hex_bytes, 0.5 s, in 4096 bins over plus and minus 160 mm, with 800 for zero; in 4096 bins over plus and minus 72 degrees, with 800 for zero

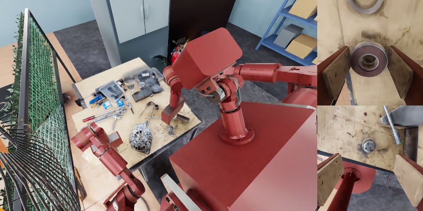R 76 720 418, 0 100 1, 62 -1 79, 57. L -257 823 270, -1 100 -1, 83 1 56, 38. Camera 851, 0 81 58, 100 0 0

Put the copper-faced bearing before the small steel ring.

7FC7F687F8087FE80B3F58137F47E4800800800FFF
